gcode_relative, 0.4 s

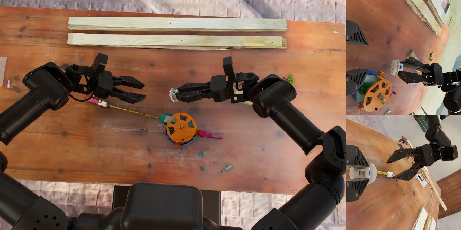R 453 -27 122, -10 94 -31, 87 -7 -49, 20. L 451 117 121, 5 -84 -54, -92 -24 30, 44. Camera 141 -22 1122, 22 2 -97, 7 -100 0

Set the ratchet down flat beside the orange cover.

T1 G91 G1 X8.1 Y8.8 Z-22.9 A-21.7 B-11.0 C16.8 S0.0
T2 G91 G1 X1.2 Y46.0 Z-21.6 A27.2 B-5.1 C-0.3 S44.2
